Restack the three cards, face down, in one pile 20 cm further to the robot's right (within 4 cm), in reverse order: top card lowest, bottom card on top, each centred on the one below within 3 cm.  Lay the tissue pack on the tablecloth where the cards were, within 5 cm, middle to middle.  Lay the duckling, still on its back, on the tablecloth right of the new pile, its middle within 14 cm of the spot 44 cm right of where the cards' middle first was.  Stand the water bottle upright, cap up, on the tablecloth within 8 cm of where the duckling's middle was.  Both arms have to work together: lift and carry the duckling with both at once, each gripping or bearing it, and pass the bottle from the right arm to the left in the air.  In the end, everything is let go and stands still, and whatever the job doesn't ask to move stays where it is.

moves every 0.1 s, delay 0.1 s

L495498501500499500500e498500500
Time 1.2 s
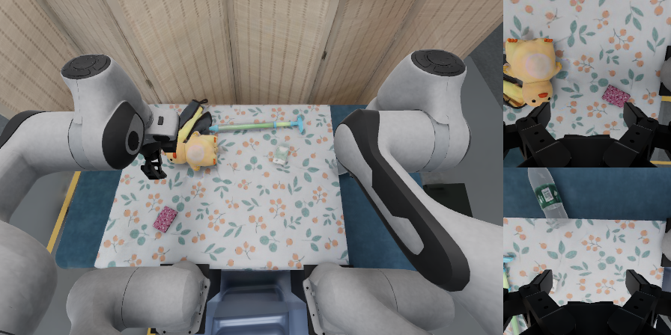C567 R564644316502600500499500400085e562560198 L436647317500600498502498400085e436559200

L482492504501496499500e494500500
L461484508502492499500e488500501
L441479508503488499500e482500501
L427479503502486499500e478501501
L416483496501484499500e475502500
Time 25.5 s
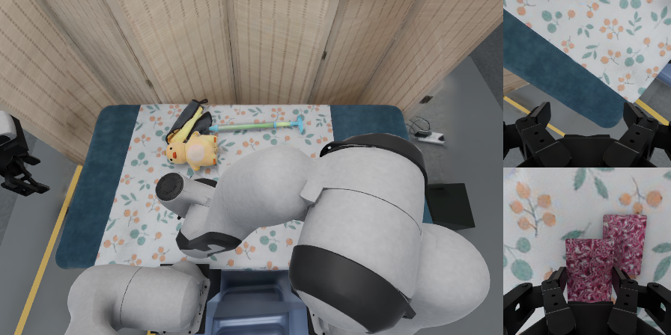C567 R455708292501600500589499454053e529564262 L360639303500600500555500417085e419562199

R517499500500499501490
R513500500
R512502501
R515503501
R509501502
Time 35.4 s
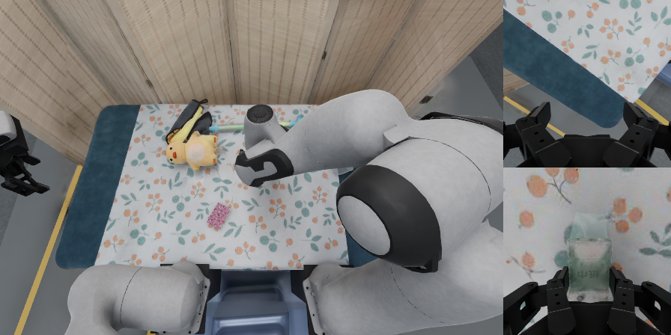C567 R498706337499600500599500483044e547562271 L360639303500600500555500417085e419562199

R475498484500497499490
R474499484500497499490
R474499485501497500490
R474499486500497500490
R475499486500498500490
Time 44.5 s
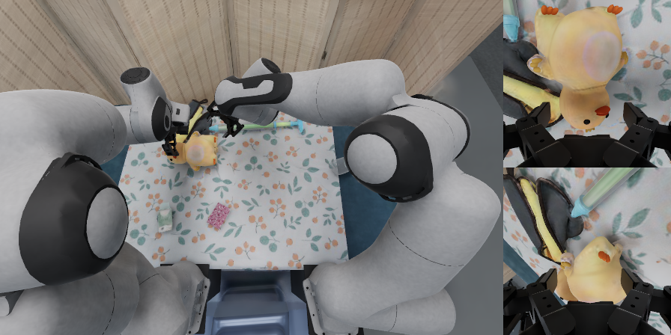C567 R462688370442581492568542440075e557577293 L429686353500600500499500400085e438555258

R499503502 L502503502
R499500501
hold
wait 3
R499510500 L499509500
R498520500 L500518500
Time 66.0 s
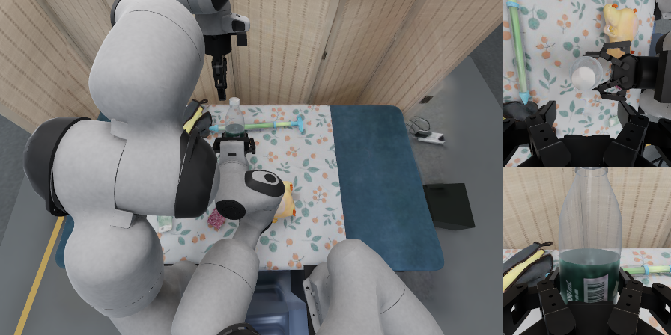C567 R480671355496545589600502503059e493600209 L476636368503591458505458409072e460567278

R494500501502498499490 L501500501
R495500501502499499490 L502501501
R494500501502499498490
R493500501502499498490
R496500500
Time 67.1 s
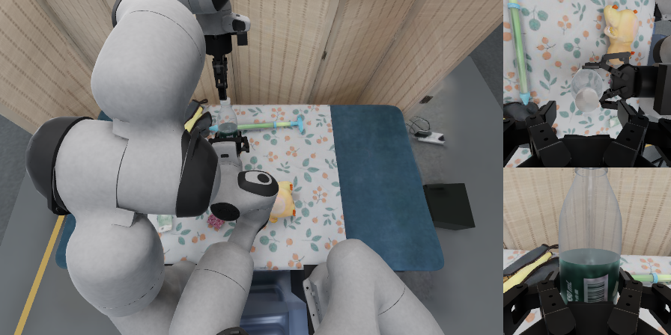C567 R476671355495542590600500506059e491603207 L476637368503591458505458409072e460568279

hold
hold
L501505498500500500488
L501510496500500500488
L501512495500500500491
L501509495
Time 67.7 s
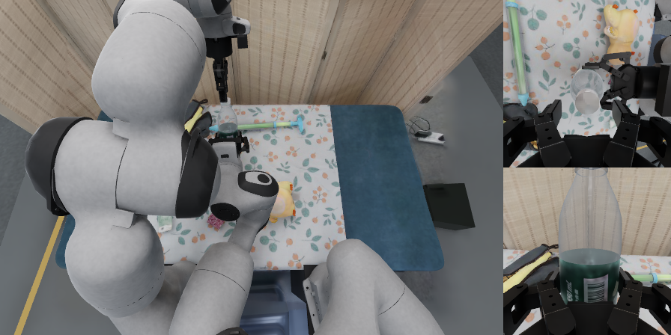C567 R477671355495542590600500506059e491603207 L476640367503590457505457410059e460567278

L500506496
L500506497
L500507497
L500507497
L500505497
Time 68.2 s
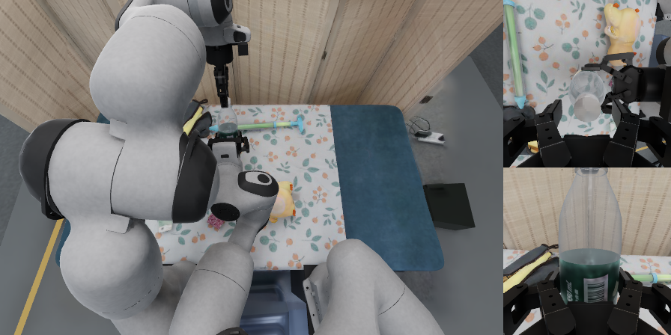C567 R477671355495542590600500506059e491603207 L477643365503590457505457410059e460566277

L500502499501500501460
L500500500501500501460
L500500500500501501460
L500501500500501500460
L499501500500500500463
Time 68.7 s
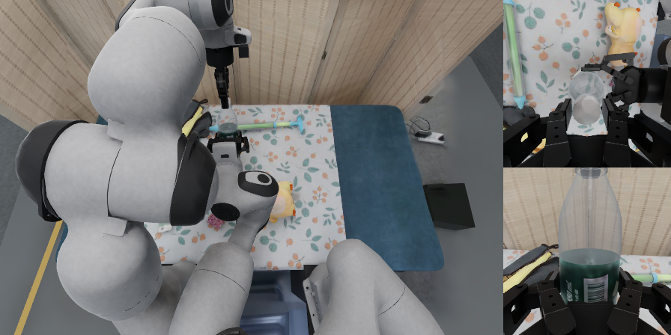C567 R477671355495542590600500506059e491603207 L477643365503591458505458410029e459566276

L500500500500500500471
L500500500500500500471
L500500500500500500471
hold
R500500501500500500526
R500500501500500500526
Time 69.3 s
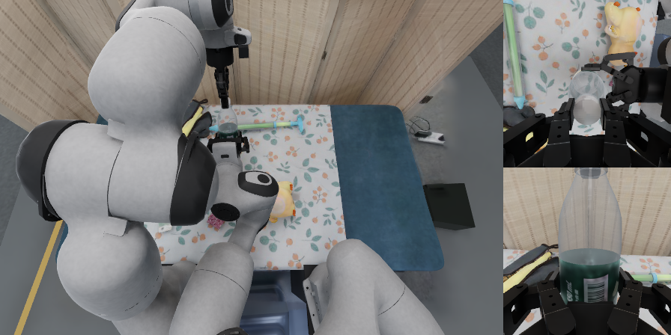C567 R477671355495542591600500506062e492603205 L477643365503591458506458410029e459566276

R501496492500500500526
R501492483500500500519
R502489474500500500511 L491504498503500500490
R503489471 L482507496507500501490
R509490478 L474510493509500500490
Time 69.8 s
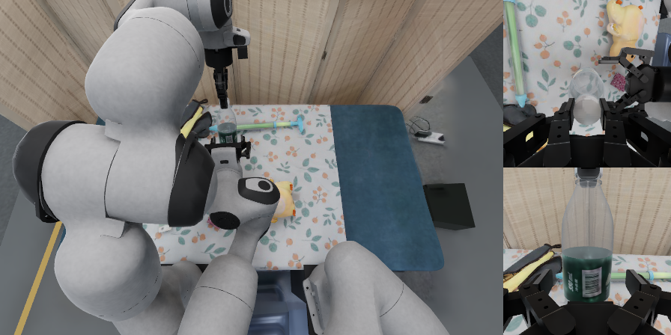C567 R477666346494541591600500506085e497600199 L472645365502593463506463407029e456563272

R514490483 L472510491509500500490
R522492492 L472512492509500501490
R524493496 L472512492510501501490
R528496501 L473511492510500500490
R527496503 L472511492510500500490
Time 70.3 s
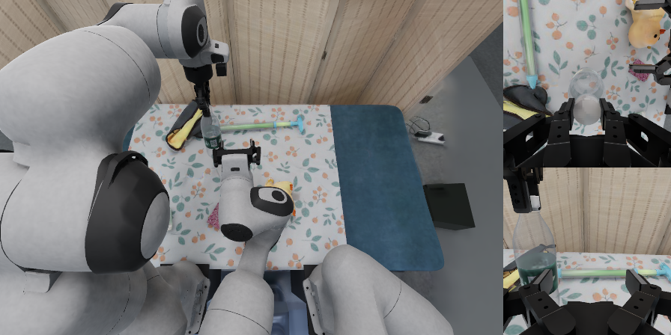C567 R489662343495541591600500506085e501596195 L457650361501598480506480402029e444556259

R526497505 L472512493510500501490
R526497506 L474512493510500501490
R526497505 L474513493511499501490
R525497505 L474513494512499500490
R515499503 L485510495509500500490
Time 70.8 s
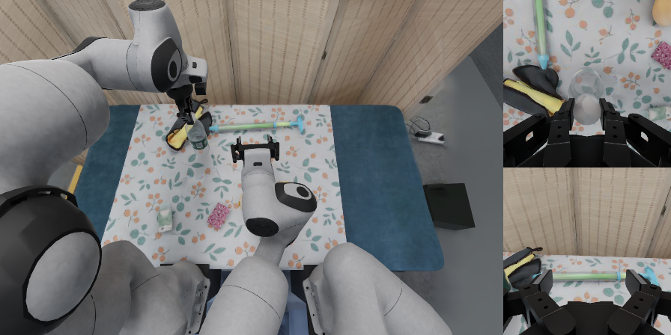C567 R501660346495541591600500506085e500594200 L445655359500600497506497400029e433553250

R505501501 L489510496503500500490
R498502499 L491510499
R498502499 L490512500
L494507499
L498506499
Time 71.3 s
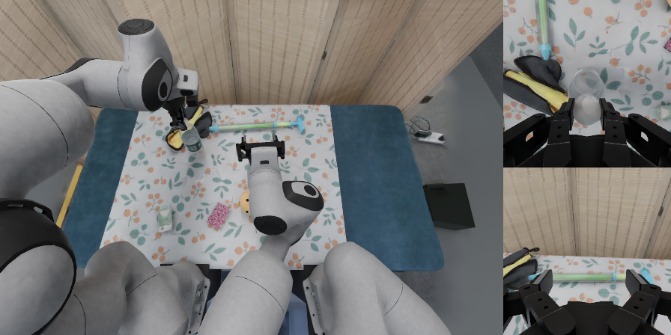C567 R502660346495542591600500506085e499592202 L440660357500600500506500400029e430553247

L500506500
L499509500
L499510500
L499508500
L499508500
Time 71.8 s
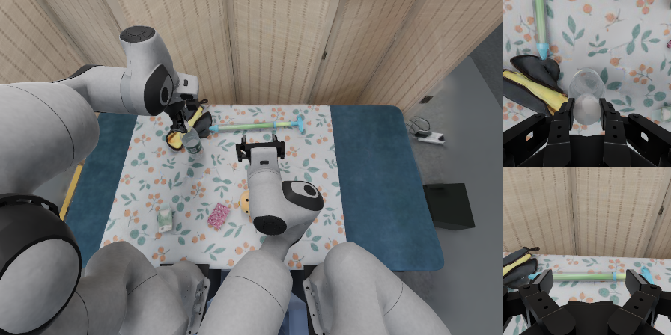C567 R502660346495542591600500506085e499592202 L440664357500600500506500400029e431553248

L499505501
L499503501
hold
hold
hold
L500500500500500500540
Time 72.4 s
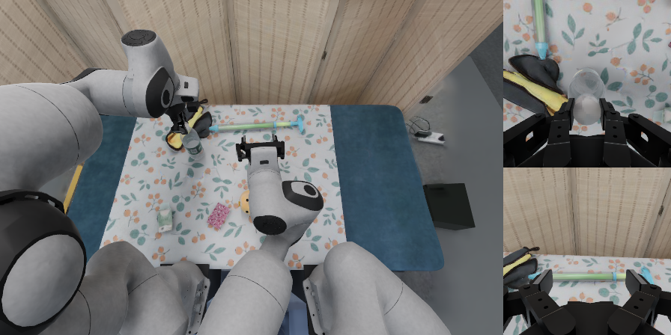C567 R502660346495542591600500506085e499592202 L440665357500600500506500400029e431553249

L500500500500500500540
L500500500500500500540
L500500500500500500535
L500493500500500500526
L501486500500500500518
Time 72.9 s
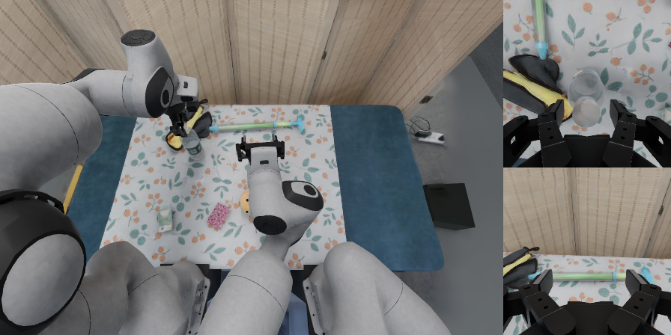C567 R502660346495542591600500506085e499592202 L440665357500600500506500400063e430553248

L500474499500500500509
L499468498
L499462498
L498460499
L499476499
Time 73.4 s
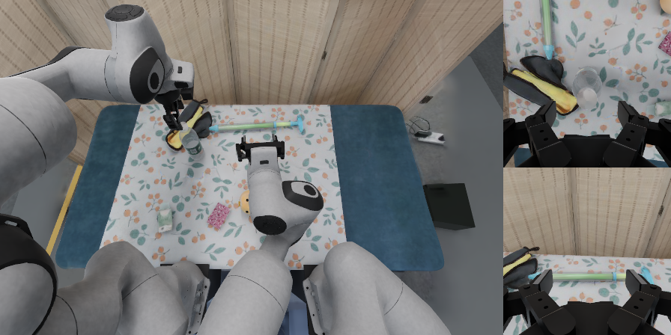C567 R502660346495542591600500506085e499592202 L440648357501600501506501400072e426553243

L499493499
L499505498
hold
hold
hold
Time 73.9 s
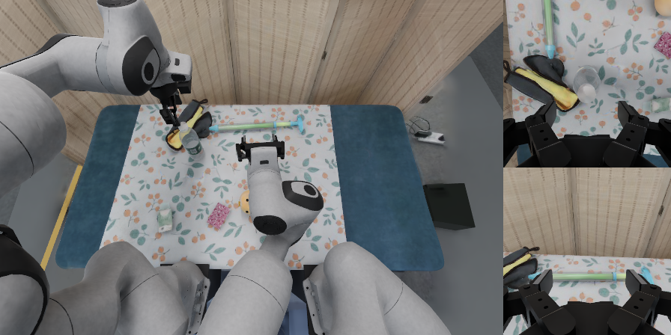C567 R502660346494542591600500506085e499592202 L440646357500600500506500400072e425553242

hold
hold
hold
hold
hold
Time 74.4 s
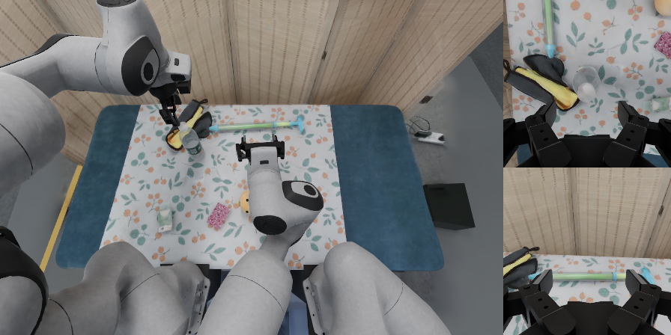C567 R502660346494542591600500506085e499592202 L440646357500600500506500400072e425553241

hold
hold
hold
hold
hold
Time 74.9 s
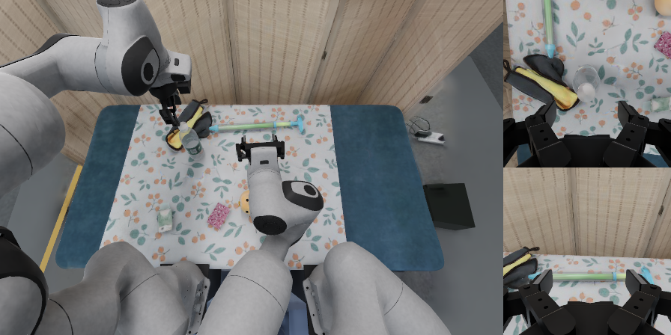C567 R502660346494542591600500506085e499592202 L440646357500600500506500400072e425553241

hold
hold
hold
hold
hold
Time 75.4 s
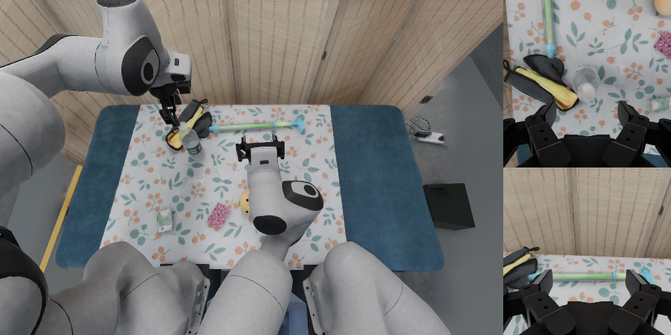C567 R502660346494542591600500506085e499592202 L440646357500600500506500400072e425553241

done
